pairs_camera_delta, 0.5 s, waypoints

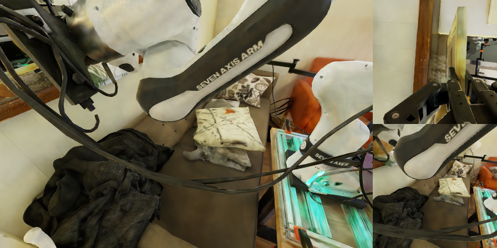R -312 -124 314, -92 14 38, -34 -77 -54, 12. Camera 802, 2 -78 -63

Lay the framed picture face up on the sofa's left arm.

position x=+54 y=+43 z=+20 rotation rx=-5.1 ry=+12.8 rz=-17.1 grip=-12
